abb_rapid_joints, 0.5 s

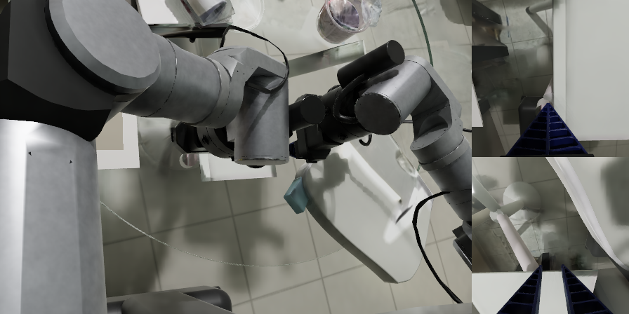R joints -29 -39 32 -96 -48 85 35, 326 -188 12, 0 8 -100, -100 -4 -1, 29. L joints -83 20 -99 -83 69 61 -5, 318 -13 12, 14 1 -99, 4 -100 0, 0. Camera 147 195 720, 19 -37 -91, -8 -93 36
T_ROB_R: MoveAbsJ [-28.9,-39.1,31.8,-96.0,-48.3,84.9,35.2], vmax, fine, tool0;
T_ROB_R: g_MoveTo 29.3;
T_ROB_L: MoveAbsJ [-83.2,19.6,-98.7,-82.8,68.6,61.0,-4.7], vmax, fine, tool0;
T_ROB_L: g_MoveTo 0.0;

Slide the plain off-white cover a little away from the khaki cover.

T_ROB_R: MoveAbsJ [-29.1,-39.2,31.6,-96.5,-48.5,85.6,35.7], vmax, fine, tool0;
T_ROB_R: g_MoveTo 28.4;
T_ROB_L: MoveAbsJ [-82.7,20.1,-97.5,-83.6,67.9,62.2,-4.5], vmax, fine, tool0;
